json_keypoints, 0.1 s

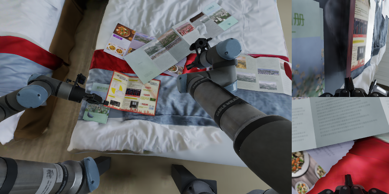R 664 -264 14, 30 17 -94, 50 -86 0, 0. L 395 181 45, -10 -85 -52, 1 -52 85, 2. Camera 251 -64 717, 28 6 -96, 10 -99 -3
{"right": {"points": [628.4, -284.9, 126.6, 658.9, -255.6, 13.9, 669.0, -272.9, 13.9]}, "left": {"points": [407.3, 282.8, 107.4, 394.8, 175.1, 54.7, 394.6, 186.5, 36.0]}}

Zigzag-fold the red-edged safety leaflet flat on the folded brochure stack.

{"right": {"points": [628.5, -284.9, 126.8, 658.8, -255.6, 14.0, 668.9, -272.9, 14.0]}, "left": {"points": [354.5, 284.1, 119.7, 341.0, 176.8, 66.7, 340.4, 187.1, 49.6]}}
